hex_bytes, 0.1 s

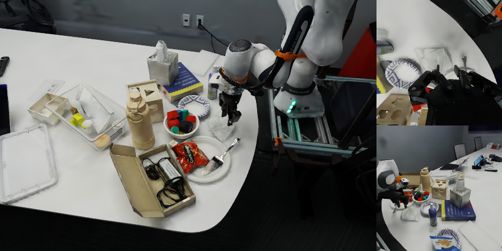R 160 766 722, -1 100 0, 37 0 -93, 50. Camera 857, 0 74 67, 100 0 0

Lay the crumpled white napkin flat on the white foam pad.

8058018758008008006EF
